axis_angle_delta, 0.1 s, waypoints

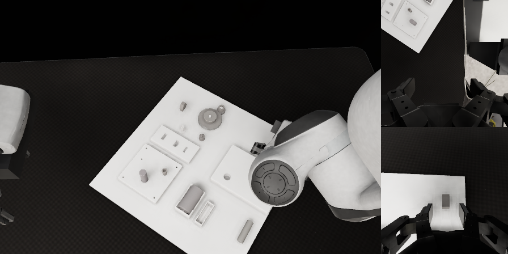R 496 -220 33, 50 -30 -81, -52 -86 0, 42. L 327 246 322, 0 -1 -100, -100 0 0, 85. Camera 156 5 771, 50 -1 -87, -2 -100 0

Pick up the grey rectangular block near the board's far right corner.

right position: 0.0 0.0 0.0; rotation: -0.17 0.32 0.93 0.1; gripper: 0.2
